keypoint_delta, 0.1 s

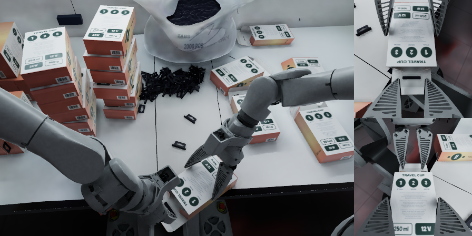R 72 745 331, -44 84 -32, -58 0 81, 117. L -32 765 253, 26 95 18, 59 0 -81, 60. Camera 804, 0 79 61, 100 0 0

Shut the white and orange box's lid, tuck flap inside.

R499499501498501506502500498 L482500488484505496489503489
